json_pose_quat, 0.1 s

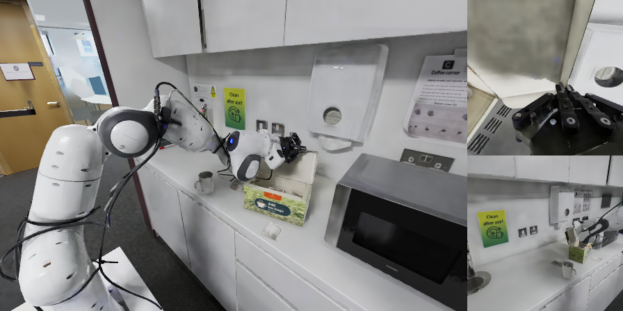R 796 -226 252, 89 -32 -31, 35 6 94, 3. Camera 54 -540 587, 65 63 -42, 68 -73 -3
{"arm": {"position": [0.796, -0.226, 0.252], "rotation": [0.508, 0.619, 0.521, 0.294], "gripper": 0.003}}

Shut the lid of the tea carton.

{"arm": {"position": [0.795, -0.225, 0.253], "rotation": [0.509, 0.618, 0.521, 0.294], "gripper": 0.043}}
